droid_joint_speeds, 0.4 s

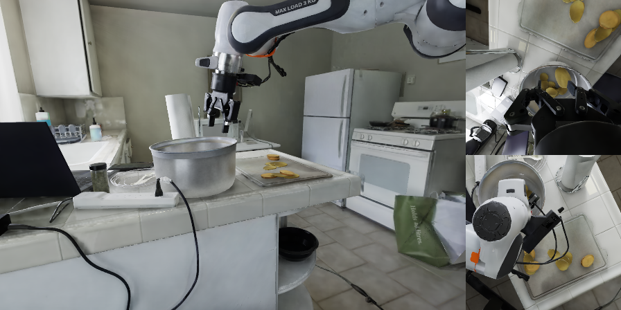R joints 2 37 18 -64 -14 112 -67, 772 173 172, 22 2 -97, -97 9 -22, 69. Camera 219 692 243, 67 -71 -21, -73 -68 -3

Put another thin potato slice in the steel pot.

[-0.20, -0.16, -0.01, -0.22, 0.07, -0.06, -0.19, 0.22]
